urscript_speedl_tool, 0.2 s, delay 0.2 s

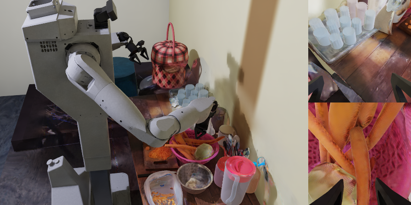R 243 1194 1424, -25 97 -2, 25 8 97, 43. L -71 1036 2020, 66 57 -49, -58 -2 -81, 89. Camera 1316, 0 56 83, 100 0 0

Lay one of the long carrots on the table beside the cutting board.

speedl(in_tool([0.005, 0.009, 0.015, 0.05, 0.02, -0.07]), a=5) # right
rq_move(134) # right
speedl(in_tool([0.000, -0.004, -0.009, 0.01, 0.01, 0.01]), a=5) # left
rq_move(3) # left
